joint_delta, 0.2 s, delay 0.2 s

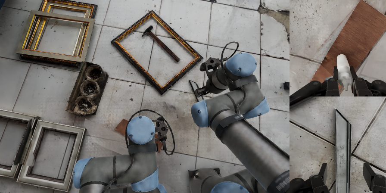R joints -76 -90 -133 -47 90 -1, 408 -239 72, 0 0 -100, 25 -97 0, 58. L joints -89 -67 -152 -51 90 87, 241 77 59, 0 0 -100, -100 -6 0, 19. Camera 207 88 830, 26 -6 -97, -7 -100 4

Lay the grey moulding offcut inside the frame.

R501482437581500501499 L500500500500500500499
